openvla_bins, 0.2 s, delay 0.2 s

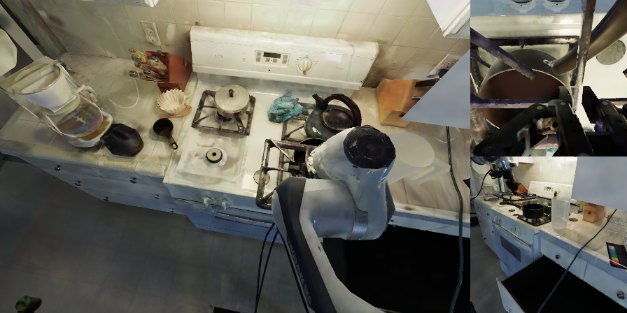R 210 54 644, 5 19 98, -98 -17 9, 21. Camera 804, 0 -47 -89

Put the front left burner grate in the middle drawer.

145 139 124 127 129 129 178
